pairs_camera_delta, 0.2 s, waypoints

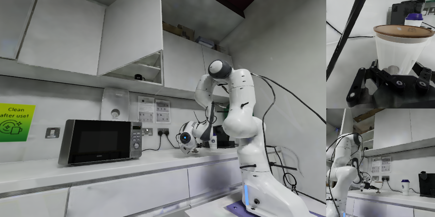R 274 331 965, 41 45 80, 91 -15 -38, 88. Camera 134, -3 -97 25

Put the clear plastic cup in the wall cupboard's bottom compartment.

position x=-1 y=+9 z=+5 rotation rx=-0.4 ry=+0.3 rz=+1.1
